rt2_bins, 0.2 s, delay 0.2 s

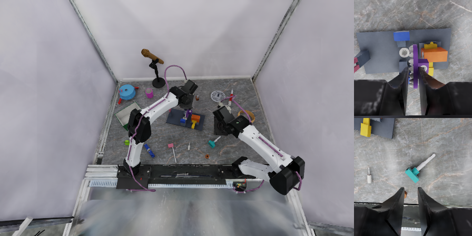R 199 -187 160, 48 7 -87, -3 -99 -10, 23. L 374 -23 152, 47 -20 -86, -30 -95 6, 14. Camera -173 0 971, 50 5 -87, 1 -100 -5

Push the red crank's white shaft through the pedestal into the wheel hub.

0 132 114 141 128 116 130 186 128 128 126 128 129 127 255
